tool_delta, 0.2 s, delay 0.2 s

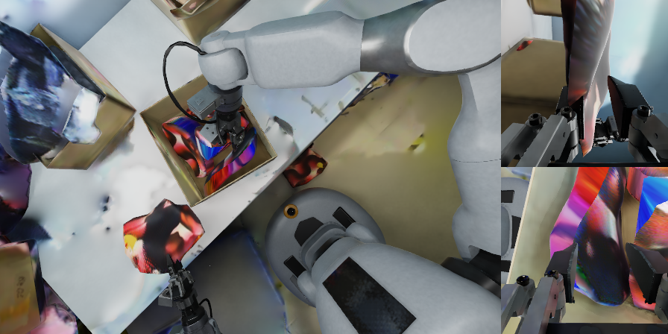R -82 718 97, -6 90 -43, -72 26 64, 44. L -255 710 -234, -36 -2 93, -13 -99 -7, 22. Camera 926, -3 100 4, 100 3 0

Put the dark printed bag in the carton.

R465464426495512512517 L449544565500500496478
